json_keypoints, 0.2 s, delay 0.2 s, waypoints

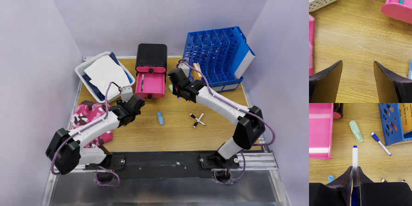R 351 -89 194, 75 0 -66, 1 -100 1, 8. L 265 175 121, 73 15 -67, 22 -97 3, 56. Camera -170 42 962, 49 0 -87, -1 -100 0
{"right": {"points": [261.0, -89.1, 273.1, 350.9, -75.1, 193.7, 351.1, -103.4, 194.0]}, "left": {"points": [177.9, 157.0, 200.6, 274.0, 138.0, 121.7, 257.0, 211.6, 119.4]}}

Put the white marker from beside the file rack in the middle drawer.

{"right": {"points": [311.6, -40.2, 265.5, 405.3, -28.4, 190.8, 405.5, -48.9, 190.6]}, "left": {"points": [172.5, 159.0, 197.4, 269.0, 143.3, 118.1, 249.6, 216.6, 116.3]}}
